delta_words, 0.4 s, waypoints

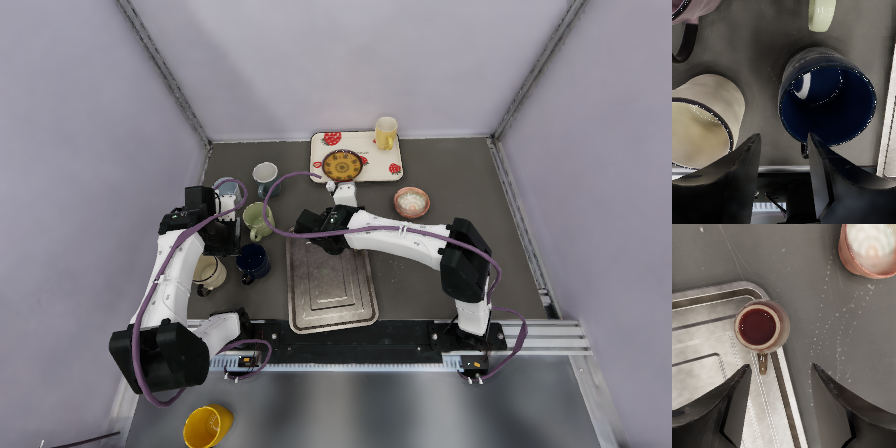R 29 714 379, 28 63 73, 95 -26 -14, 49. L -316 721 317, 0 94 34, 100 1 -2, 39. Camera 852, -3 88 48, 100 4 0

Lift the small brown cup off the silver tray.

R left 2 up 4 tipleft 2 close 2 L up 16 ccw 1 tipright 1 open 1
